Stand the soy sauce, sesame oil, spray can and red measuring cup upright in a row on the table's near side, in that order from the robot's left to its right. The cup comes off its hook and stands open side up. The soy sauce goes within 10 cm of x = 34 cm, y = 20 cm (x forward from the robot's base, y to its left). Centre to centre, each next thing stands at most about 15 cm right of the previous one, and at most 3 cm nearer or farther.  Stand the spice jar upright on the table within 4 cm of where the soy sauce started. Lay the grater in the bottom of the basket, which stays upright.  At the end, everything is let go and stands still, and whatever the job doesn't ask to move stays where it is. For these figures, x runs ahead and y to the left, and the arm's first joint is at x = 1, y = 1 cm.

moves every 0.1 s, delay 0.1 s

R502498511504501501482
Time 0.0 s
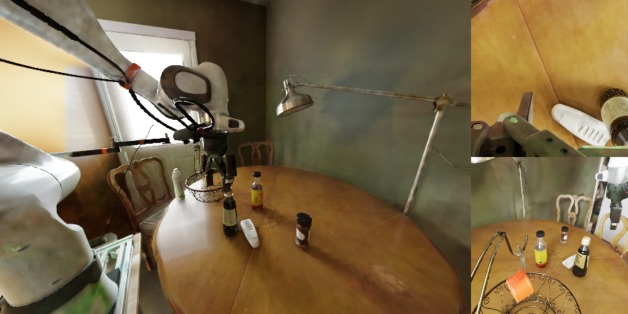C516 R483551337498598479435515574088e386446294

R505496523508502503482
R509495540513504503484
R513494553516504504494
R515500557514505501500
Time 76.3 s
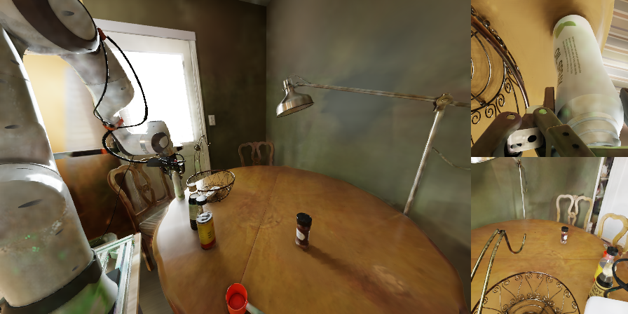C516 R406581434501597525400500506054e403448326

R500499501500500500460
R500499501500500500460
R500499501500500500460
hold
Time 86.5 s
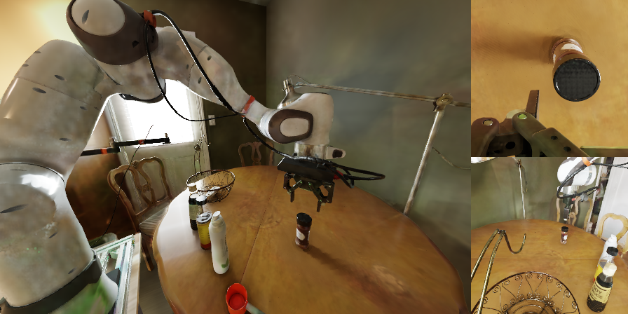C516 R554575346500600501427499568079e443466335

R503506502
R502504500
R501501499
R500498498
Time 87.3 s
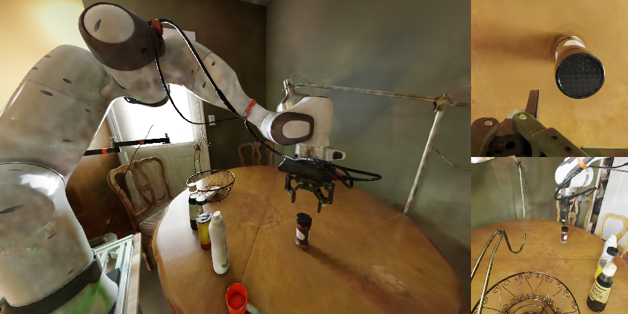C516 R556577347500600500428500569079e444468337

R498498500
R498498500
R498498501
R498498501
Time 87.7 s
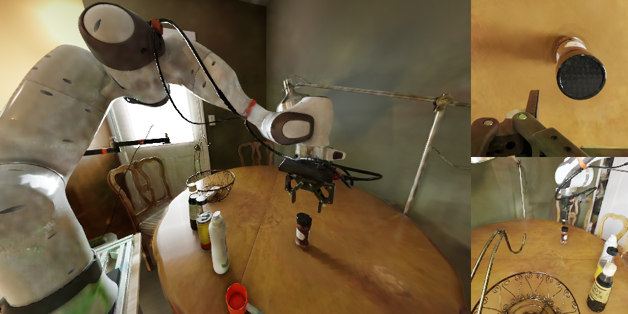C516 R556577347499600499428500569079e444468337

R498499501
R498499501
R498500500
R498501500
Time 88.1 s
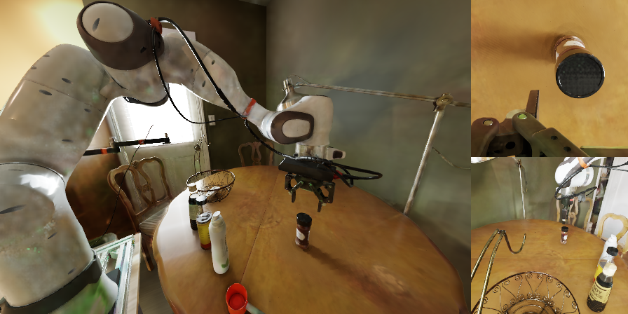C516 R556576347500600499427500569079e444468336

R498501500
R498501499
R497513498
R497523496
R498525496
R502526496
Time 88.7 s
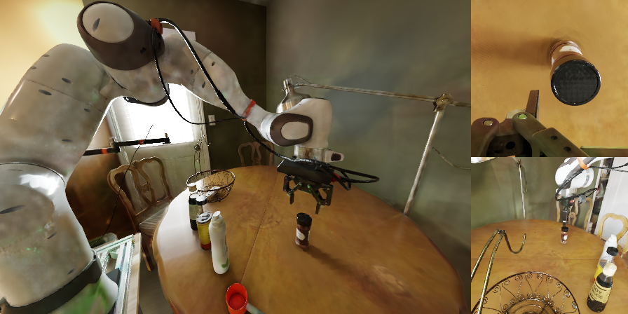C516 R554579347498600499428499569079e444468336

R506525497
R508524498501499497500
R508522499501499497500
R509518499501499497500
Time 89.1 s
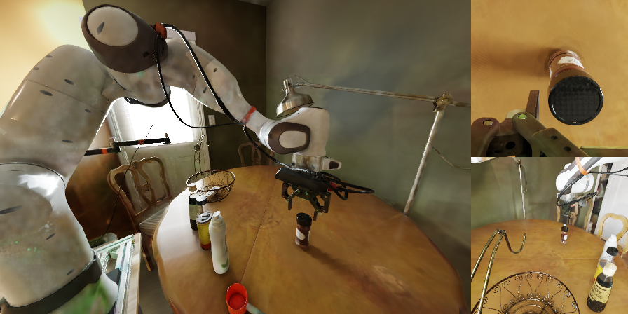C516 R552585346497600499428499569079e445469337

R509517499502499497500
R509516500502499497500
R509516500502499498500
R509517500502499498500
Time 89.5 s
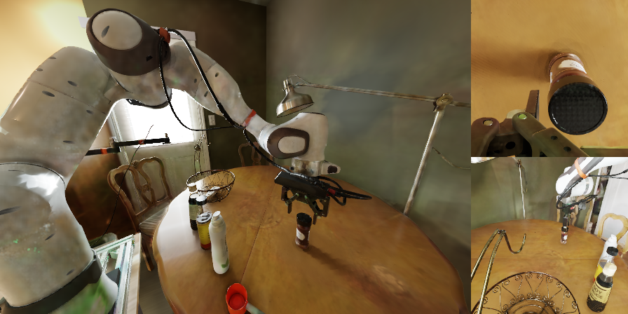C516 R552588346498600499428499570079e446470337

R510515500501499497500
R510513499501498497500
R510510500501498497500
R509509500502498498500
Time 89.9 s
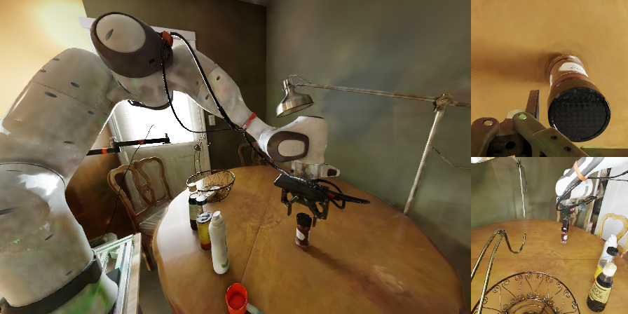C516 R552590346498600498428499570079e447471337

R509508499502499498500
R510507499502499498500
R509507499
R507505499
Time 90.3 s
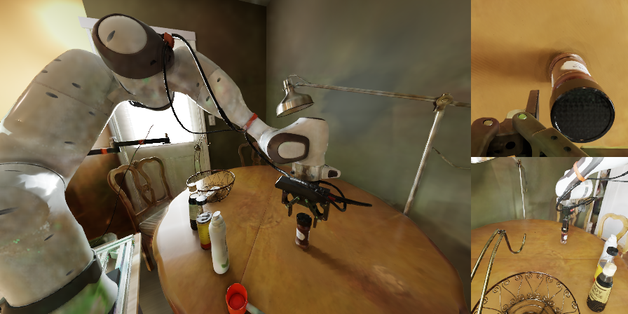C516 R553591346499600500428499569079e447471338

R505502501
R504500502
R503498502
R502498501
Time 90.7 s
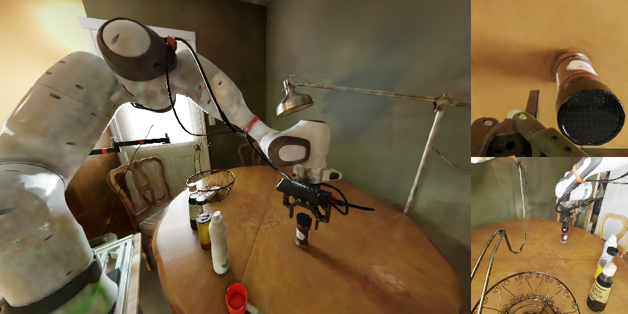C516 R554592345499600500427500569079e448472338

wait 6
R498500500
R498500501
R498500501
hold
hold
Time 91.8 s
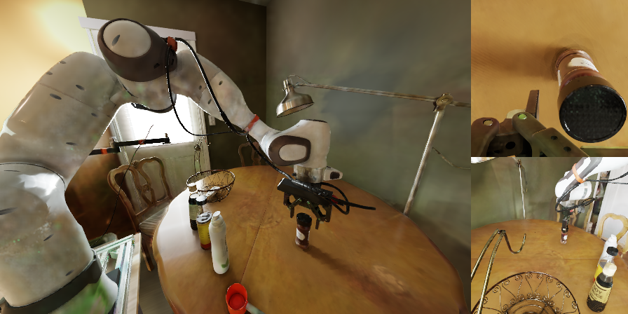C516 R555592346500600500427500569079e448472338

hold
hold
R500499500500500500460
R500499500500500499460
R500499500500500499460
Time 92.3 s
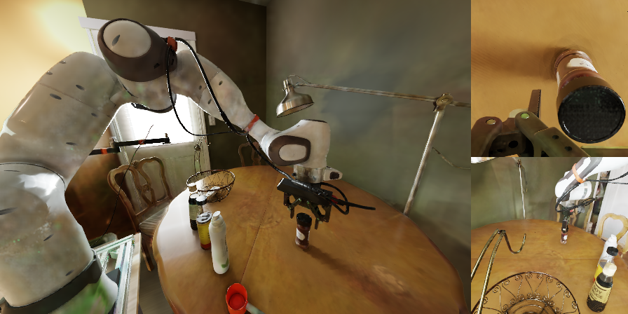C516 R555592346499600500427499569071e448472338

R500499500500500500460
R500499500500500500460
R500499500500500500460
R500499500500500500460
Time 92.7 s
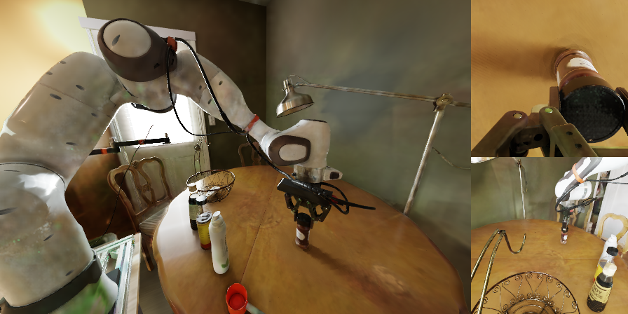C516 R555592346499600500427499569049e448472338

R500499500500500500460
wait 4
R498487500
R497475501
R480466505500501500490
R463461509499503500490
